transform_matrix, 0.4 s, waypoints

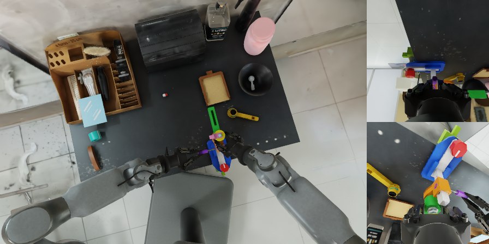R 507 -21 107, 35 47 -81, -78 62 2, 41. L 434 38 81, 34 -78 -53, 92 40 1, 14. Camera 421 114 1150, 12 1 -99, 14 -99 1
right matrix: -0.511 -0.785 0.350 0.507 -0.629 0.619 0.470 -0.021 -0.586 0.020 -0.810 0.107; gripper: 0.041
left matrix: -0.207 0.916 0.343 0.434 0.486 0.400 -0.777 0.038 -0.849 0.005 -0.528 0.081; gripper: 0.014

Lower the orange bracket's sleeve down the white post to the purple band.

right matrix: -0.512 -0.784 0.350 0.508 -0.629 0.620 0.469 -0.021 -0.585 0.020 -0.811 0.107; gripper: 0.027
left matrix: -0.209 0.916 0.342 0.434 0.487 0.401 -0.776 0.036 -0.848 0.004 -0.530 0.080; gripper: 0.000
